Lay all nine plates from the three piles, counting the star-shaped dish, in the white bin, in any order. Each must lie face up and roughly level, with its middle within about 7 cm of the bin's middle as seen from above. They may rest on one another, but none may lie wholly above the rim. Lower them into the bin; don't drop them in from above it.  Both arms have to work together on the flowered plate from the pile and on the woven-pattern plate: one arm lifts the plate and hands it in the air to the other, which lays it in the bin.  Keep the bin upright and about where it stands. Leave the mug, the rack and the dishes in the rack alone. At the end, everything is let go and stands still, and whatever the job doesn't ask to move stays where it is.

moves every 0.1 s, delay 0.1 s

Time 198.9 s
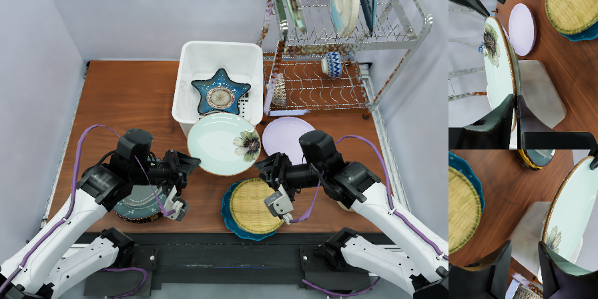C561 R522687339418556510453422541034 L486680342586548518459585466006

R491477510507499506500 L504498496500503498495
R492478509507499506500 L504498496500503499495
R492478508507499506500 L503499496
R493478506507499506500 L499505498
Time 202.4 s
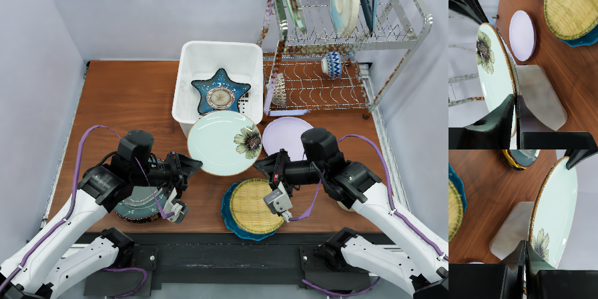C561 R520682341414550513457416534000 L487680340587547515459585467005

R501503500 L502496500
R501502499 L501496500
R504498497 L501496500
R508494494 L501496501
R513487490500500502500 L501496501
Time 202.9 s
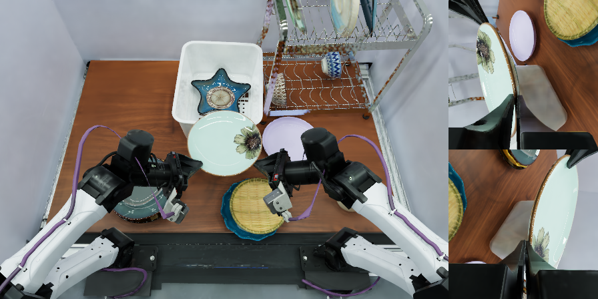C561 R520682341414550514457417534000 L487680340587547515459585467005

R518481487502499504500 L502496500
R516479487503498505500 L501496500
R512481486503497505500 L501497500
R504488488501496503500 L501497501
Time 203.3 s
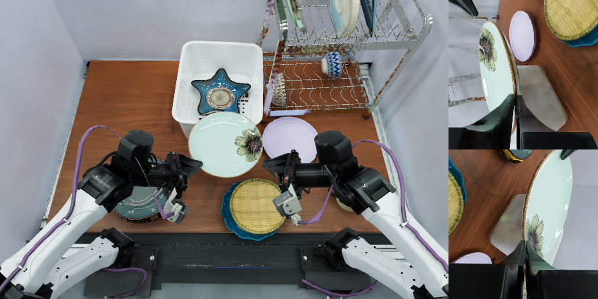C561 R526678340414547518460414533000 L487680340587547514459585467005

R500492491500496502500 L501497501
R499495494499496501500 L501497501
R498495495499496501500 L500497501
R498495495499497501500 L501497501
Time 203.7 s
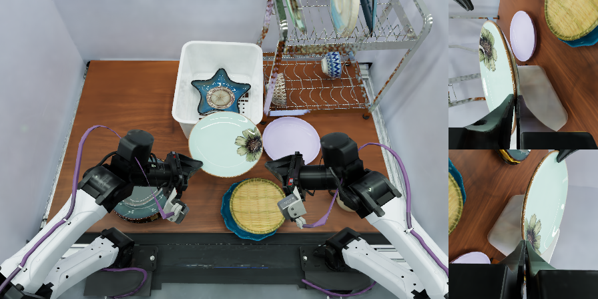C561 R527677338413546518461414532000 L487680340587547514459585468005

R498494496499497501500 L500498501
R498494497
R499494498
R499495499
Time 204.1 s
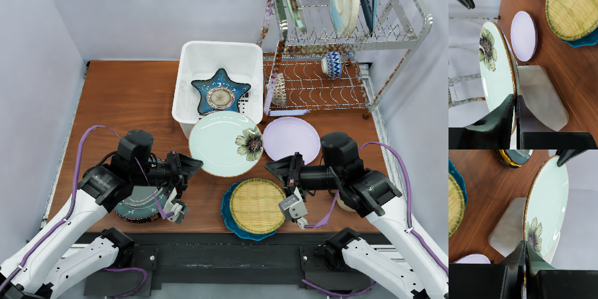C561 R527676337412546515461414532000 L487680340587547514459586468005

R500498500
hold
hold
hold
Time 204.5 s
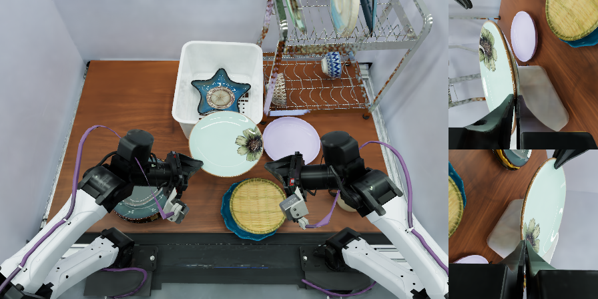C561 R526675337412545514461414532000 L487680340587547514459586468005

R499502502501501500540
R497505504501501501540
R495508506502501502540
R493512509503501503510
R490518511501501501507
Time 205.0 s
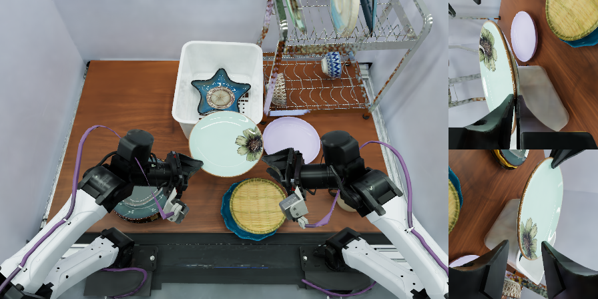C561 R526675338411544515462412530043 L488680340587547514459586468005

R487519512499502500500
R485516513
R485516512498502499500
R488518511498503498500
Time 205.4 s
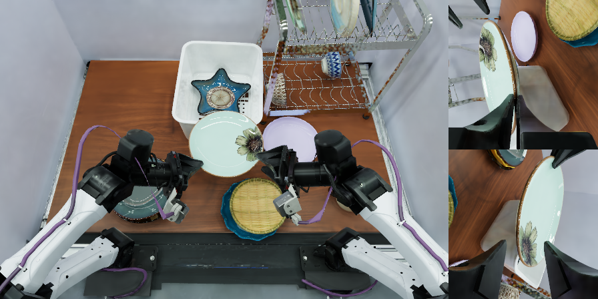C561 R522678340411543515463412529047 L488680340587547514459586468005

R490515510499503498500
R492513508499503498500
R494513507499503498500
R497512505499503499500
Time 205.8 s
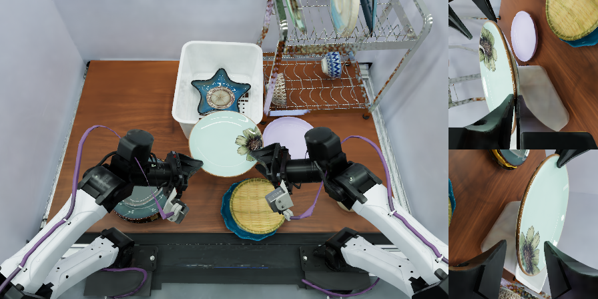C561 R519680343411544514462413531047 L487680340587547514459586468005

R498509503
R499509501
R499510501
R500511500
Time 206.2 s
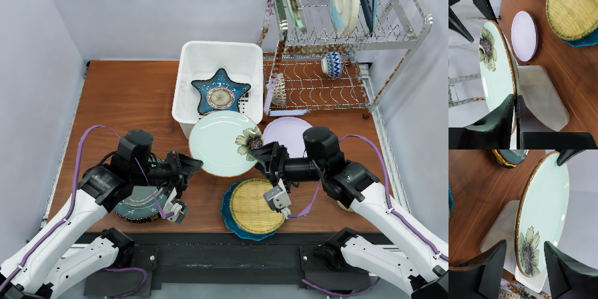C561 R519680344411544515462413531047 L487679341587547514460586468005

R500510500
R500505500
hold
hold
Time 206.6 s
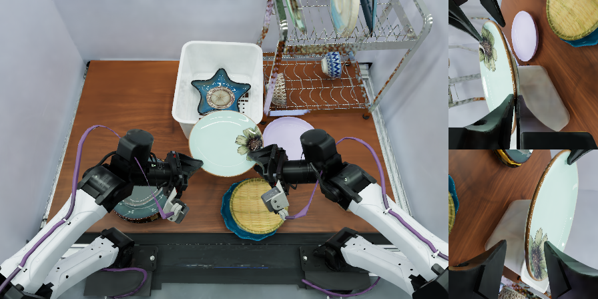C561 R519683344412545516461414533047 L488679341587546514460586469005

hold
hold
hold
hold
hold
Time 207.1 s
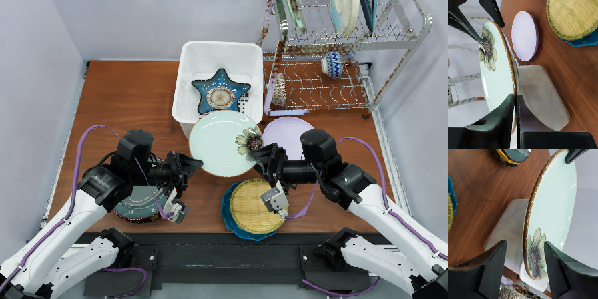C561 R519683344412545517462413532047 L488679341587546514460586469005

hold
hold
R500500500500499499460
R500500500500499499460
R500500500500499499464
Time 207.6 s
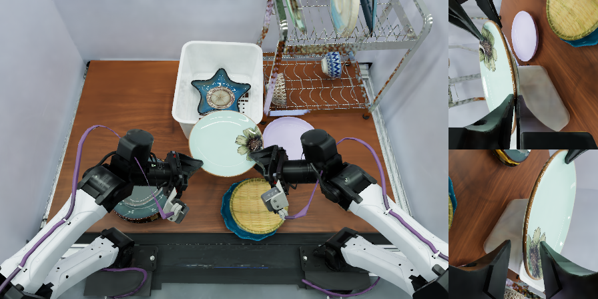C561 R519683344412545517462413532022 L488679341587546514460586469005

R500500500500499500492
hold
hold
L500500500499500500526
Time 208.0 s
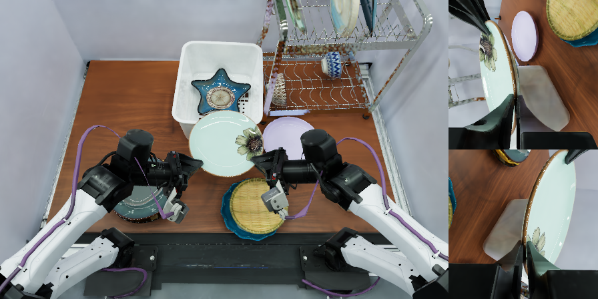C561 R519683344412545517462413532005 L488679341587546514460586469005

L500500500499500500526
L500502499499500500523
R499495501 L498508499497499502500
R499494501 L498509499497499502500
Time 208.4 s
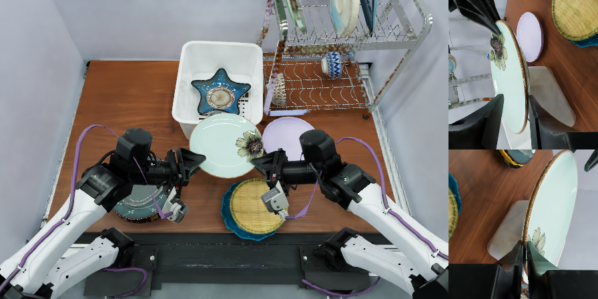C561 R519684343413546515461415534005 L488677341588544514461587471031

R498495501 L498509499497499502500
R498495501 L498509499497499502500
R498495501 L497508498497499502500
R499495501 L496507497497499502500
R499495501 L493505495497499502500
R499495501 L490502493497499502500
R499495501 L486499490497499502500
R499495501 L484498487497499503500
R498494504501501500496 L482498482496500503500
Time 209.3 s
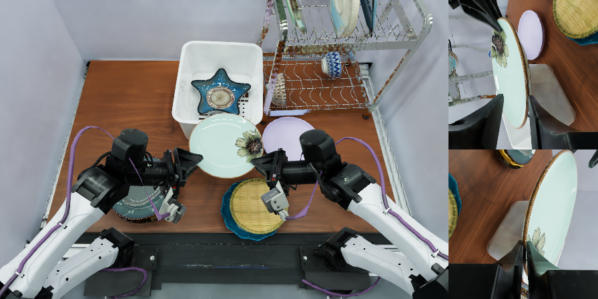C561 R519684343413546515460414533005 L486675340589544516462588472031

R497493507 L481499477495502504500
R494486519503505500496 L482517469489504507500
R492477530505509501496 L485532463484506510500
R488467546507514501496 L492547460481508513500
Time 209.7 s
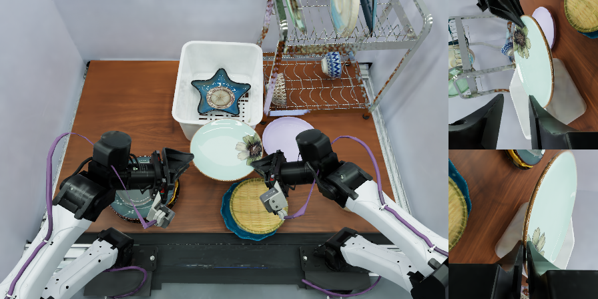C561 R519688344415551513457418538005 L482668336590540518464591479031

R485460557508518501496 L496556460480509514500
R481458569508522501496 L503565462480510515500
R480458575508525501496 L506574466479510517500
R480460580506527501496 L511579474481508518500
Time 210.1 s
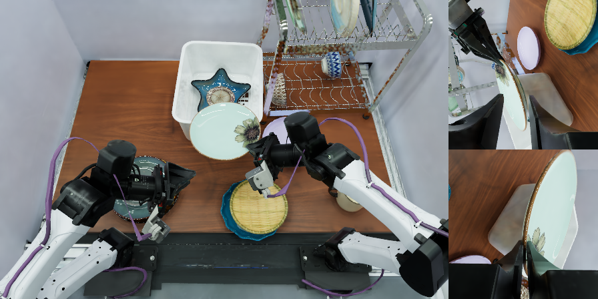C561 R515685358421556524457421544005 L483675327589545505457587477031

R482462581505529502496 L514578484484506519500
R484465581503529502496 L518579493486503518500
R486469579501529502496 L520576498489500517500
R488472574501527503496 L521572500492498515500
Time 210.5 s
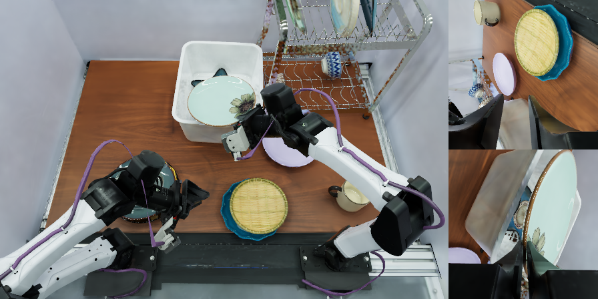C561 R509682380431561539464425555005 L490693321583555489444579474031

R490476570501525503496 L521567500495497514500
R494479562502523504496 L518560501496496512500
R494480556502521504496 L515557502497495511500
R497480549504519505496 L510551502497495509500
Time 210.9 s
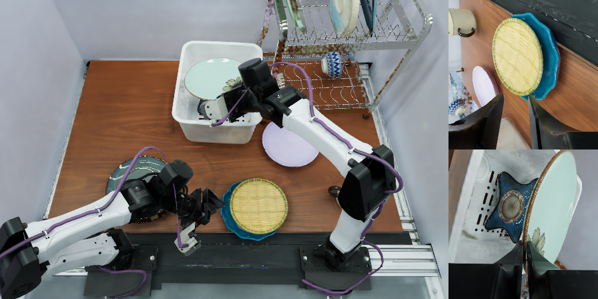C561 R502682398439564547473428564005 L500709321577561483437573473031

R499478545505517505496 L507545501498495508500
R502477537506515505496 L503539501498495507500
R503475533506514505496 L500536500497496508500
R504474525507512505496 L494531499497496508500
